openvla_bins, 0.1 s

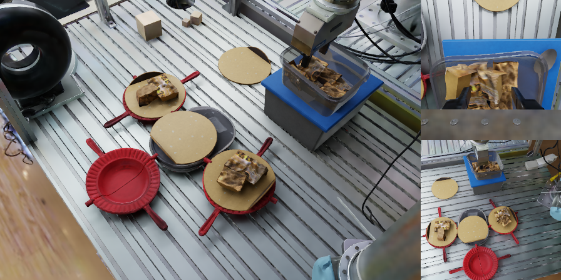R 236 -189 808, -2 58 81, 75 -53 40, 57. Camera 729, 2 -59 -81

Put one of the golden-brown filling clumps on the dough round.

128 129 129 128 128 128 138
